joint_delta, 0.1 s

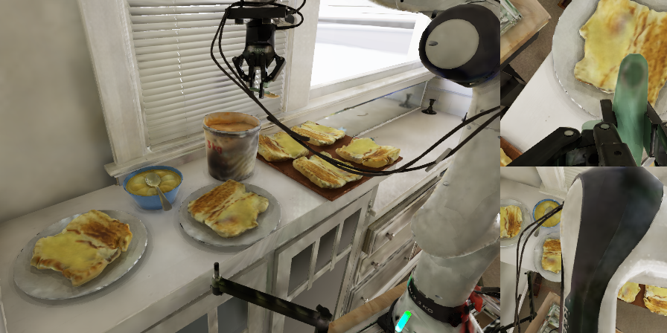R joints -2 4 19 -83 19 72 64, 450 229 304, -35 24 -91, 67 74 -6, 21. Camera -224 604 543, 76 -41 -50, -46 -89 2

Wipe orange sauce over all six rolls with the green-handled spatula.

R541638520611547562599479
